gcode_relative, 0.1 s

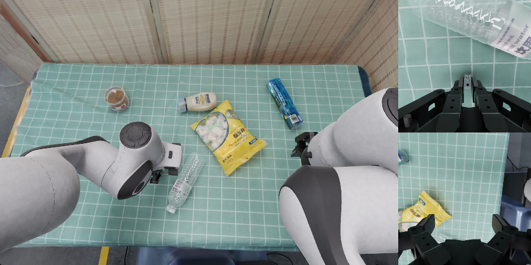R 330 -248 310, 1 0 -100, -100 2 -1, 85. L 424 112 44, 0 0 -100, -99 13 0, 11. Camera 224 -23 860, 37 0 -93, -5 -100 -2

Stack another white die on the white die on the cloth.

T2 G91 G1 X-0.3 Y-0.2 Z-1.6 A0.0 B0.0 C0.0 S0.5
